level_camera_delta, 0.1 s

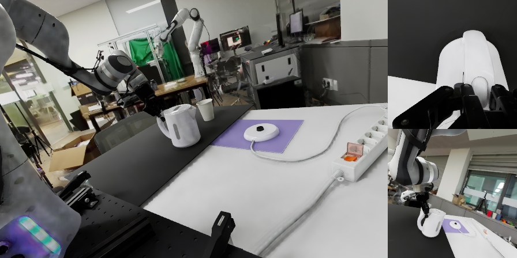R -206 230 862, 36 91 -20, 45 2 89, 19. Camera 379, -10 35 93, 96 28 0

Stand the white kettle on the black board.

R506505510501502497481
